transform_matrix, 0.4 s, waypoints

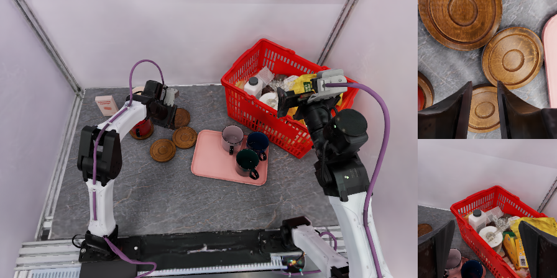R 294 -262 481, 98 14 12, 13 -98 12, 84. L 466 115 73, 36 -37 -86, -47 -86 17, 30. Camera -138 -13 967, 51 -3 -86, -5 -100 1
right matrix: -0.132 0.126 0.983 0.294 0.104 -0.985 0.140 -0.262 0.986 0.121 0.117 0.481; gripper: 0.084
left matrix: 0.803 -0.475 0.360 0.466 -0.347 -0.864 -0.366 0.115 0.485 0.169 -0.858 0.073; gripper: 0.030

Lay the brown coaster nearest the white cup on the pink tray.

right matrix: -0.133 0.126 0.983 0.294 0.103 -0.985 0.140 -0.262 0.986 0.120 0.118 0.481
left matrix: 0.797 -0.479 0.368 0.469 -0.344 -0.860 -0.376 0.107 0.497 0.173 -0.850 0.069
